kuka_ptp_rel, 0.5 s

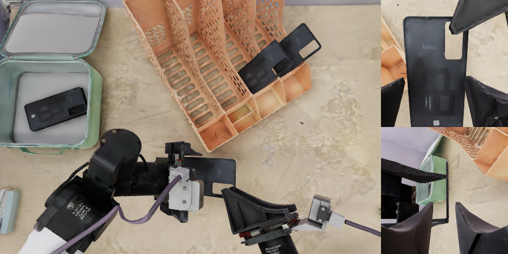R joints 57 53 24 16 37 71, 241 -69 209, 92 33 -20, -1 -49 -87, 29. L joints -32 89 63 -16 51 36, 268 -2 181, -2 -90 -43, -100 3 -1, 76. Camera 299 1 713, 13 2 -99, -1 -100 -2

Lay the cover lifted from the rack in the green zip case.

R: PTP_REL {A1 -13.91, A2 -9.95, A3 -4.40, A4 4.67, A5 -29.35, A6 -23.34}
R: GRIP(27.9)
L: PTP_REL {A1 -0.04, A2 -0.05, A3 -0.07, A4 0.02, A5 -0.02, A6 -0.04}
L: GRIP(59.9)
